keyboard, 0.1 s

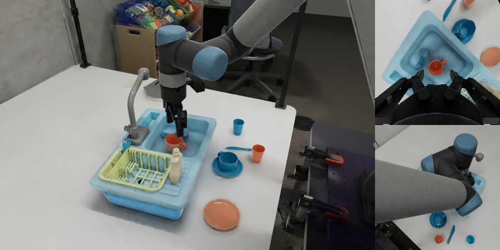R -40 508 692, 0 100 0, 40 0 -92, 72. Camera 642, 0 59 81, 100 0 0

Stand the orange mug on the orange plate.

> f1
